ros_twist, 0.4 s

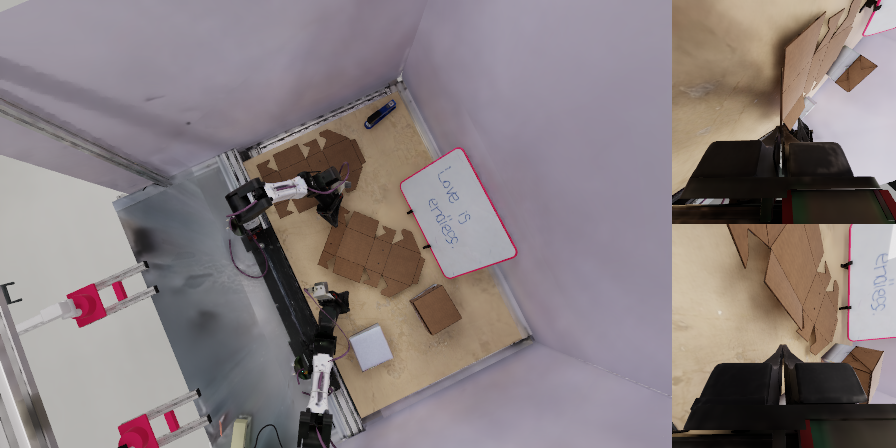R 210 -89 75, 59 53 -61, 78 -16 61, 0. L 296 161 72, 23 -74 -64, 53 -46 71, 2. Camera 236 43 1490, 4 8 -100, 89 -45 0

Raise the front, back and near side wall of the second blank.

right_twist: {linear: {x: 0.001, y: 0.000, z: 0.000}, angular: {x: 0.00, y: 0.01, z: 0.01}}
right_gripper: {position: 0.000}
left_twist: {linear: {x: -0.001, y: 0.000, z: 0.000}, angular: {x: 0.00, y: 0.00, z: 0.00}}
left_gripper: {position: 0.000}
